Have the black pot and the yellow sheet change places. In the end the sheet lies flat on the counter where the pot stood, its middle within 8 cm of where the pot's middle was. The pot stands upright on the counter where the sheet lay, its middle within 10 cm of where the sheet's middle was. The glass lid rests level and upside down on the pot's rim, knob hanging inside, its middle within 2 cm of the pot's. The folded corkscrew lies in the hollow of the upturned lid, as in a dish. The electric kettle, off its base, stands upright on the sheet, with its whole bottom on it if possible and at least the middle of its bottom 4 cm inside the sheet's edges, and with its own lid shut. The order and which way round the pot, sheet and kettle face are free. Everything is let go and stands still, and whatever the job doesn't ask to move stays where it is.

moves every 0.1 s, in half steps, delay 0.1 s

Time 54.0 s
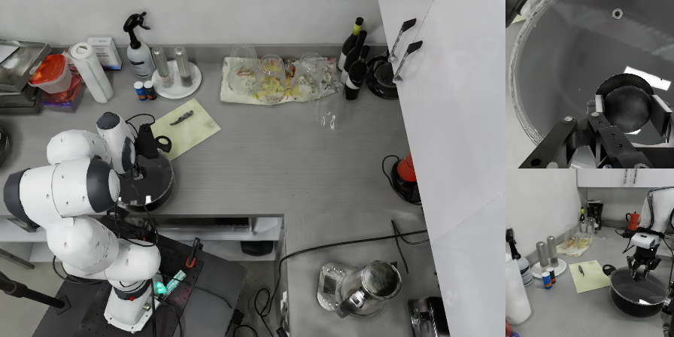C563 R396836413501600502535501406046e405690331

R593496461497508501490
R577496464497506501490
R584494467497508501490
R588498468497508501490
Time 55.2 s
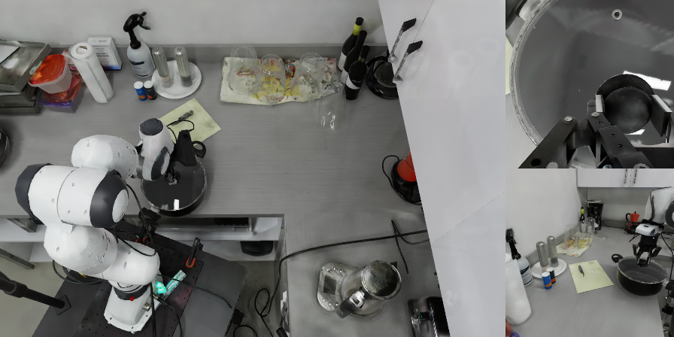C563 R427836409500600502527502404046e411689328

R613516488496506501490
R604518489496506501490e526508533
R629518490496508501490
R626522493496508501490
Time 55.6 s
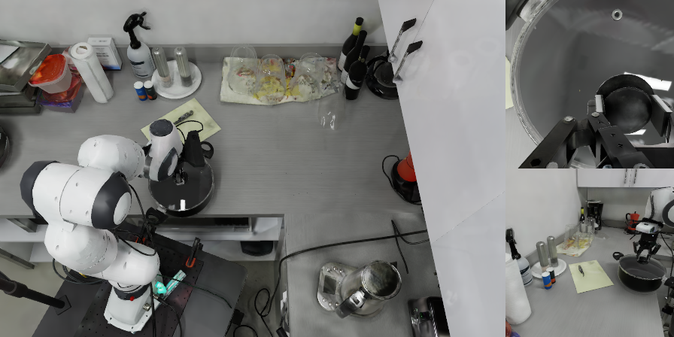C563 R436836409500600503524502403046e413690329

R592526493494506500490
R587520495494504500490
R588522498493506502490
R580524495493504502490e528514546
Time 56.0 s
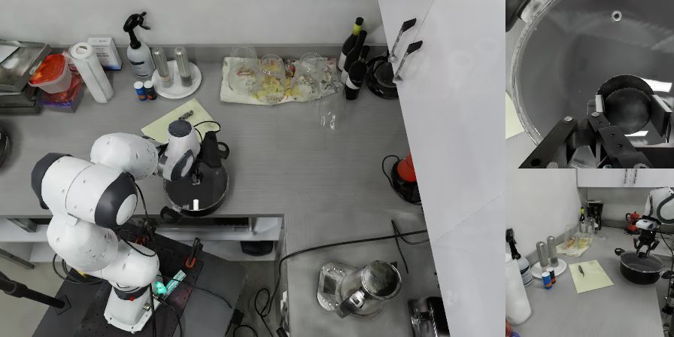C563 R448836409501600503521503402046e416690332

R606524500493506502490
R610520502493508502490
R500500500500500500490
R500500500
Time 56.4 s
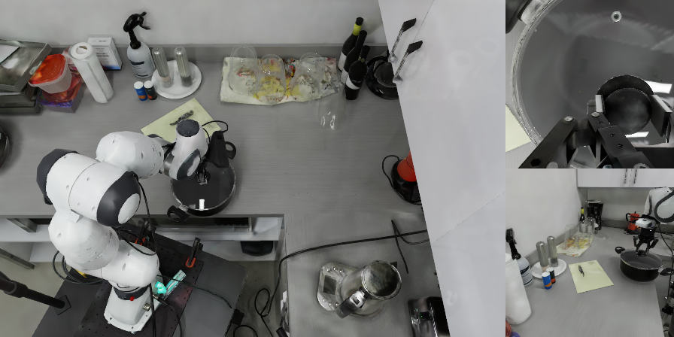C563 R456836410502600503520503402046e417691334

R475500497
R476498496
R481498493
R481498493
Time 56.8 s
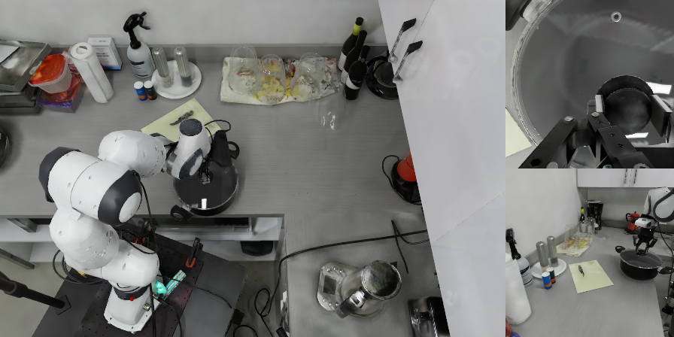C563 R457836411502600503520503402046e418691335

R481498493
R485500495
R487502495
R493504495497502503490
R501506498
R511506500
R520506503497504503490
R534506506496506505490
R546510508494506504490
R557512512494506504490
R567508514494506506490
R576504515494508506490
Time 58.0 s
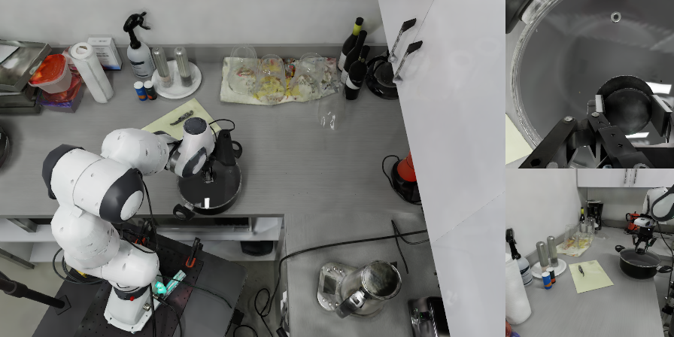C563 R461836412502600503519502402046e419692337

R582504515494508506490
R583504517496508505490
R582506519496508505490
R582504519498508506490
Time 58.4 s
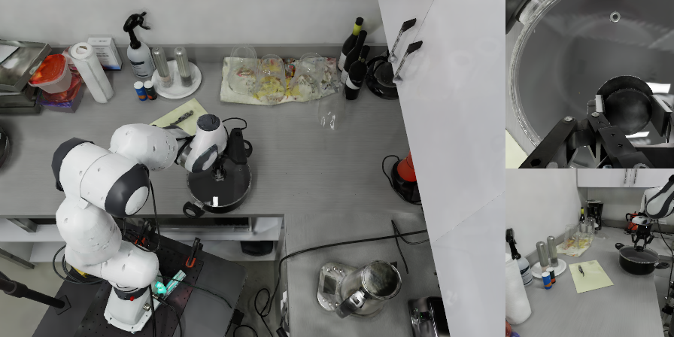C563 R471836413502600501516501401046e421694341

R580508520498508506490
R580512520498508506490
R580514520498508506490
R580518520498508506490
